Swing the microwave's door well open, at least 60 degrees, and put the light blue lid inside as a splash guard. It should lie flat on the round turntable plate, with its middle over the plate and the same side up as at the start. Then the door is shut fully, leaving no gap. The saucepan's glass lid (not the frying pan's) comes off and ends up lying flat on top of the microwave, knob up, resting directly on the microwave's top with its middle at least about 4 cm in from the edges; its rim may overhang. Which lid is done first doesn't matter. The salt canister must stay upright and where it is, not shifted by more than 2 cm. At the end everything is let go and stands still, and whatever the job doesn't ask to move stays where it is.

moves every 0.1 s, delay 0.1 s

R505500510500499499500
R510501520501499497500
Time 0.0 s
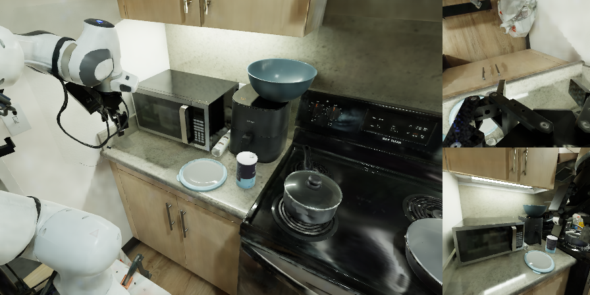C536 R409612434481597515426476563088e406532306

R517501533501498496500
R524501542501497494500
R524501543501497494500
R525502547501496494492
R525502548501496494492
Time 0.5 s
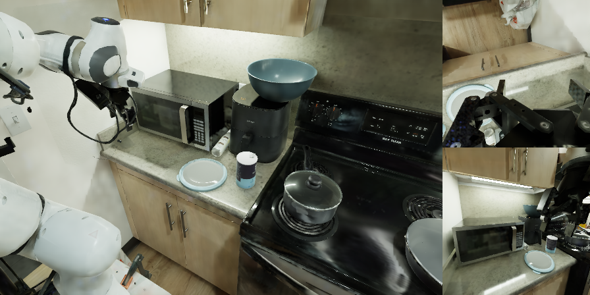C536 R414613443485598516425478562087e408530315

R525501547501496494494
R525500548501496494500
R526500550501495493500
R525500548501495493500
R525500549501495494495
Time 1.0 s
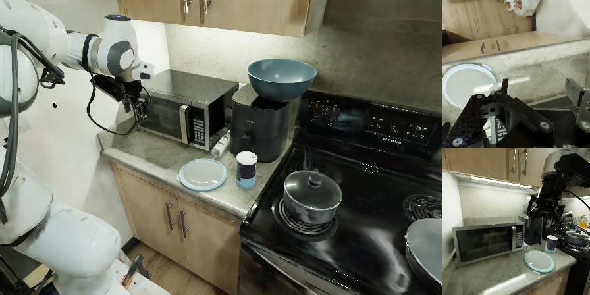C536 R422614458491598517421483559079e413529330

R525500550501496494495
R525500548501496494495
R525500549501496494500
R525500550501497494500
R524500549501497494500
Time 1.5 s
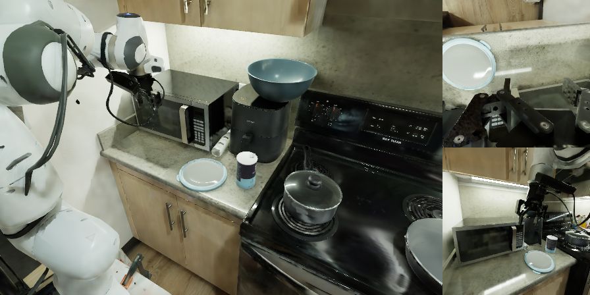C536 R430614474497598518417488555074e419530344

R525500550502498494493
R525500551502498494493
R524499549502498494495
R525499550501498494500
R524499549501498494500
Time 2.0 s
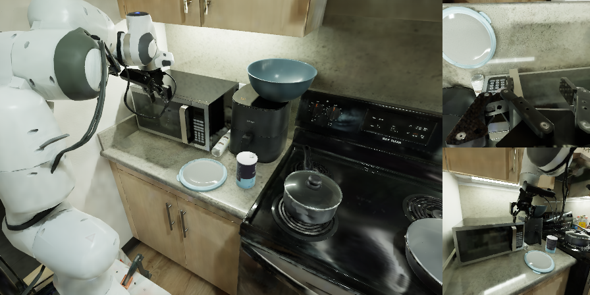C536 R439615489504598520414493551067e425534357

R522500546501499495500
R515500534500500496500
R513500528499500497494
R511498524499500497494
R511497521499500496495
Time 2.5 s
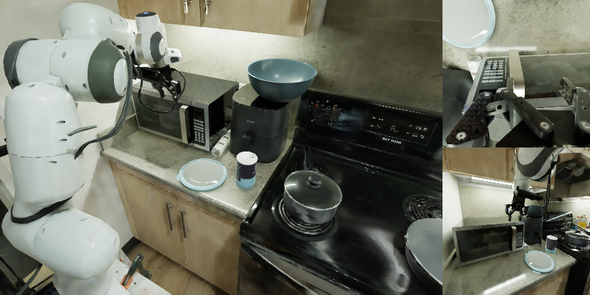C536 R445616503507597523413495549064e430540369

R510497519499500496500
R509498515499500497500
R509498513499500497500
R509498511498500497500
R509498510498500497500
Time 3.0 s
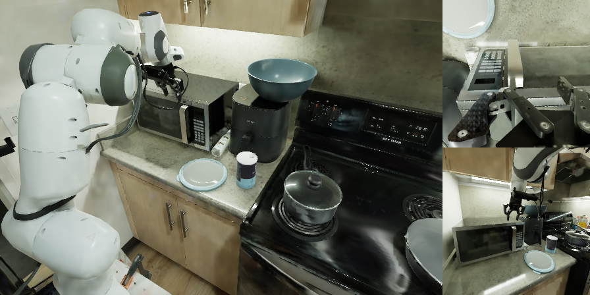C536 R448616509509597524412497548062e432543374

R508498510498500497500
R508498509499500497500
R507498506499500497500
R506498503498500497500
R505498500498500497500
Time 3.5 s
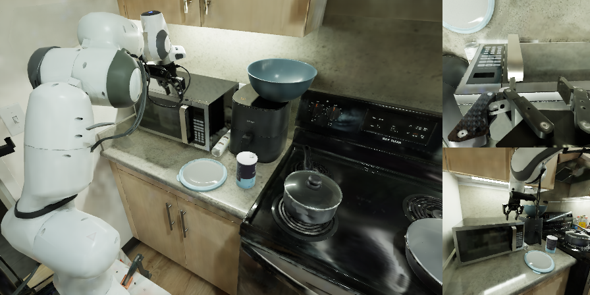C536 R449616512510597524412497547062e433546377

R504498499498500497500
R504498499
R504498499
R503498499
R502499500
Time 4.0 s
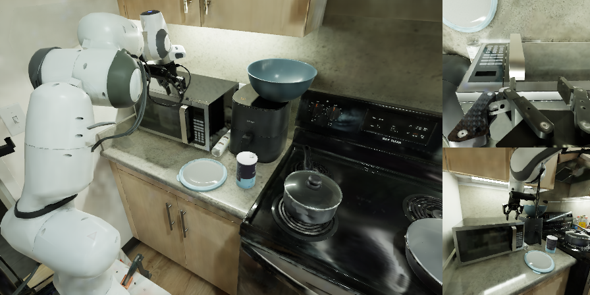C536 R450615512512597523412500547062e432546377

hold
hold
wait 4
R504512497
R509524495
R513537494
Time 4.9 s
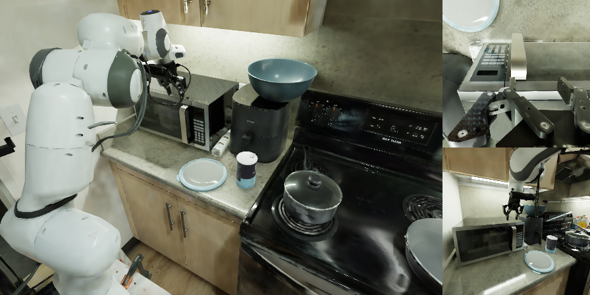C536 R451616512513597522412501548062e432547378

R514543495
R514542496
R510529497
R507522499
R504517500503499501500
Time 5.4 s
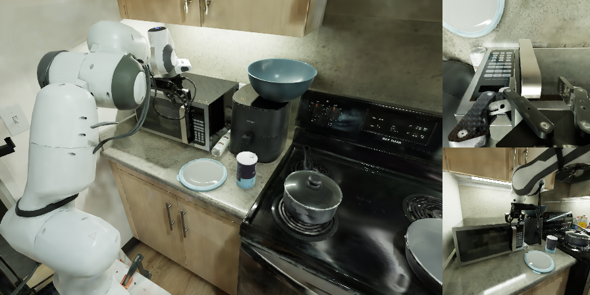C536 R455630511513597520412502548062e434548380

R503516501503499501500
R503516501
R504515501
R503513502
R503512502
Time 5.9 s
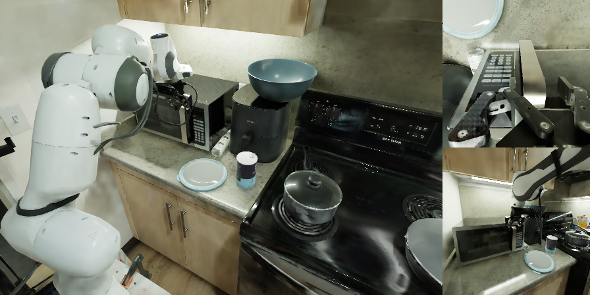C536 R456635512512597520412501548062e435550381

R503511502
R504511501
R503508501
R503505500
R502503500
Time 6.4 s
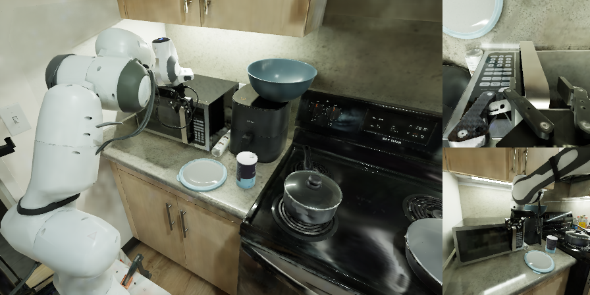C536 R456639512512597520412501548062e435551382

R502501500
R502501499
R502501499502499500460
R502501498502499500460
R501500497501499500460
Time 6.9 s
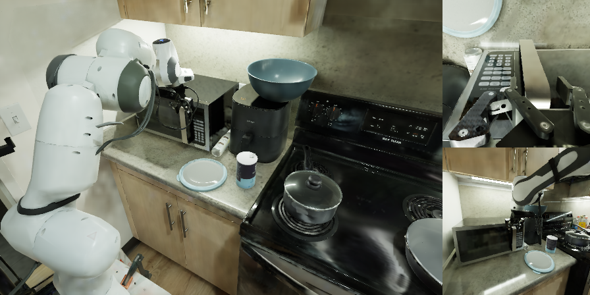C536 R457639513512597522412500548054e436551382

R500499497501499500460
R498497497500499500460
R498496497500499500469
R498496497500499500468
R498496497500499500468
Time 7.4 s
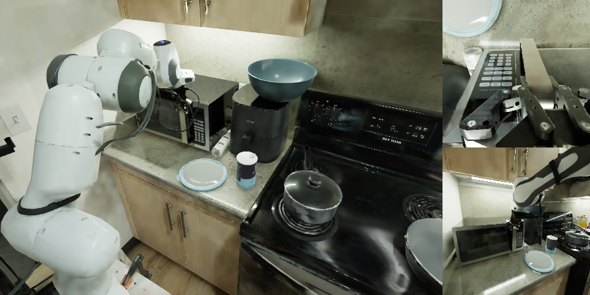C536 R457640513512597523412500548032e436551382

R498496498
R499497498
R500497499
R500497500
R501497501
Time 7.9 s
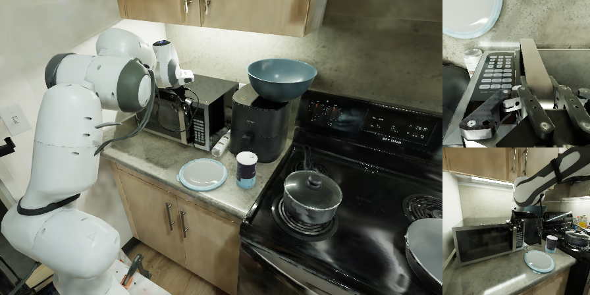C536 R456640512512597522412500548032e436550381

R501497501
R501497502
R501497502
R501497502
R501497502
R501497502
R501497502
R501497502
R501497502
R501497502
R501497502
R501497502
R492497490499505500490
R483497478498510501490
R473497467497515501490
R464497459497519502490
R463497459497519502490
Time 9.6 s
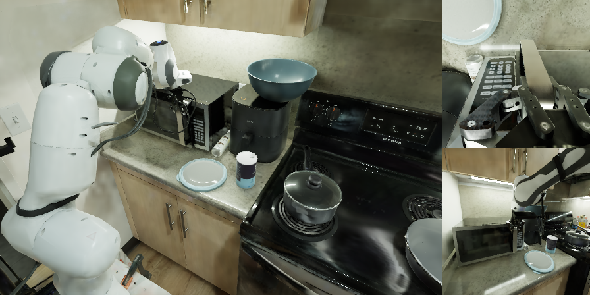C536 R453640508512597520414500552032e434548379

R459497459497520502490
R457497460497520502490
R458496464498519502490
R456496465498519502490
R454496467498519503490
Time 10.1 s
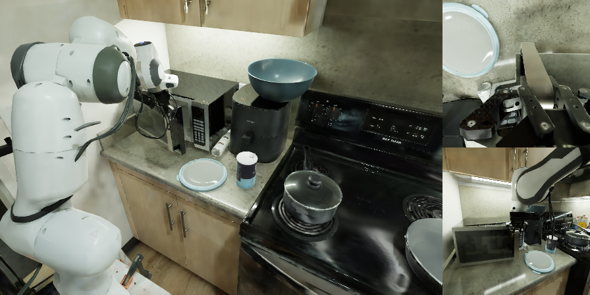C536 R442640495514598514426501567032e429541372

R455496470498518503490
R453496471498519503490
R450496472499520504490
R452496475499519504490
R449496477499519505490
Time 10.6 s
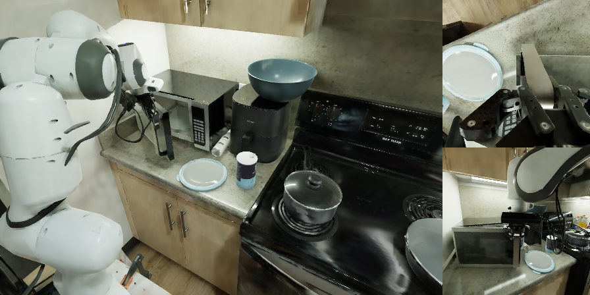C536 R428640486514599509440501580032e424538366

R447496478499520505490
R449496481499519505490
R447496483499519505490
R445496485499519505490
R448496487499519505490
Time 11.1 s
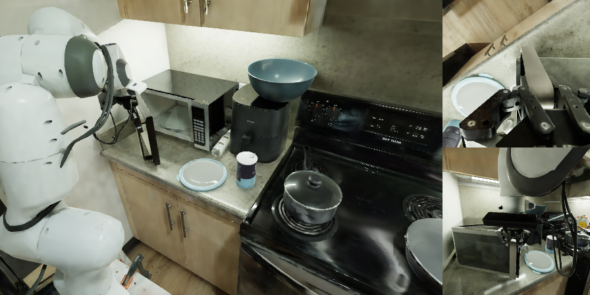C536 R413640479513599505456501590032e420536363

R445496489499519505490
R444496491499519505490
R447496493499519505490
R445496496499519506490
R444496498499520506490
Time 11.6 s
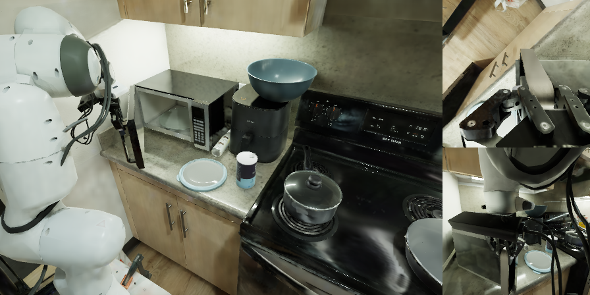C536 R396640475510599503474500596032e417536362

R447496499498519506490
R445496502498520505490
R445496504498520505490
R447496505498520505490
R458496505498516505490
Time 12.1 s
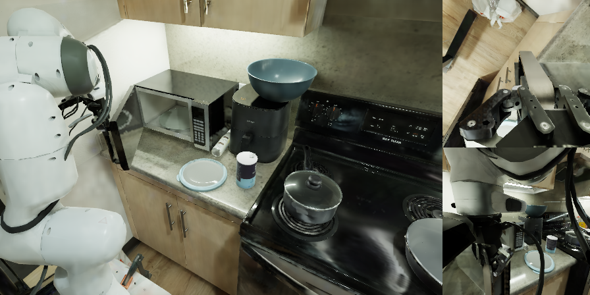C536 R380640474506600502491498600032e414537365

R464496506498514505490
R468496506498513505490
R469496507498513504490
R470496507498513504490
R473496507498512504490
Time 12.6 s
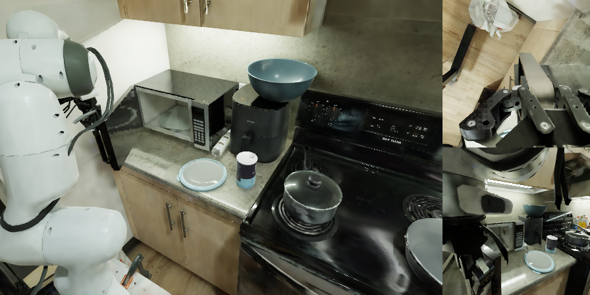C536 R370640475504600502501498600032e412539367

R476496506498511504490
R478496506498511504490
R479496506498510504490
R479496506498510503490
R480496506498510503490
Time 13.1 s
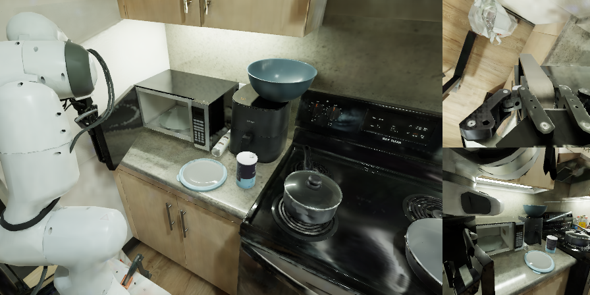C536 R366640476503600502506498600032e411540369

R483496505498509503490
R486496504498508503490
R488496504498507503490
R489496504498507502490
R489496504498507502522
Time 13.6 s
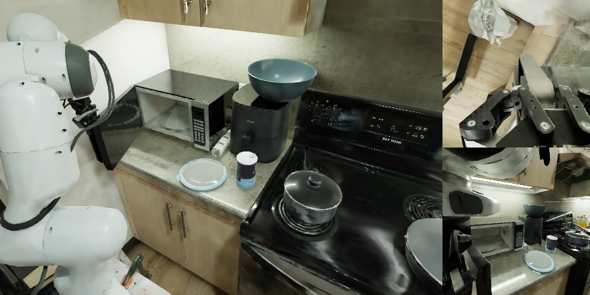C536 R364640476502600502509498600032e411541370

R491496503498506502522
R494496503499505502522
R498503499498502501516
R501515494497500499507
R502520491497499499500
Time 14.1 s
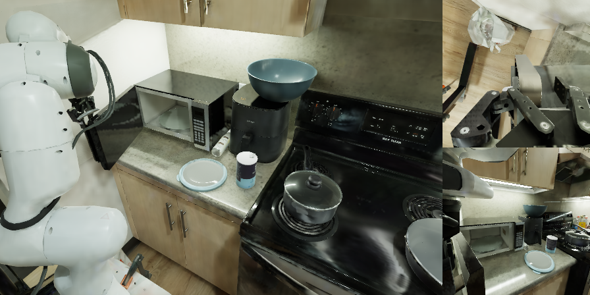C536 R361634479499600502516498599054e410541371

R502519493
R502514495
R501507498
hold
R500498502
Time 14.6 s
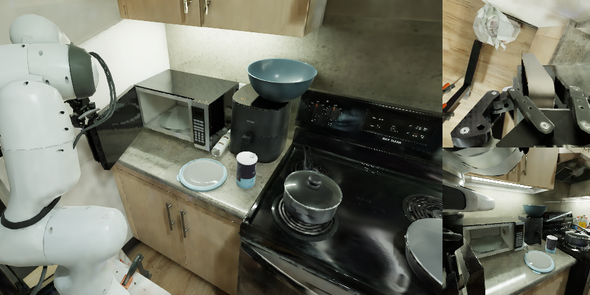C536 R361640477500600498516502599054e410542372

R500497502
R501498501
R502498500
R502498499
R502498499
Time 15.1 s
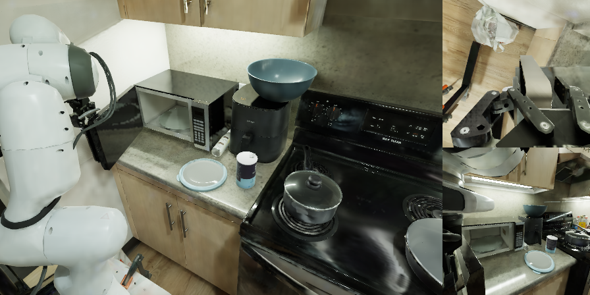C536 R361639478499600499515501599054e410542372

R502498499
R502499499
R502500499
hold
hold
hold
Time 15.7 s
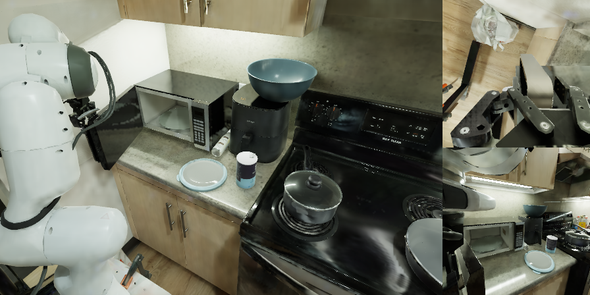C536 R361639477500600500515500599054e410541371

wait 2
R500485501
R500469501
R500449500
R501435498
R514436492502504498500
R526443486504507497500
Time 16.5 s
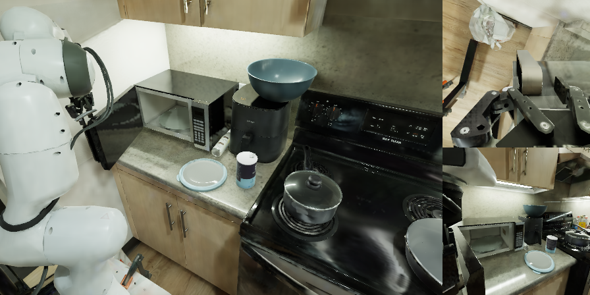C536 R362626478501600503515497599054e410539367

R538465480506510496500
R545484475507513495500
R547498474507514495500
R548506475509514494500
R549507476510514493500
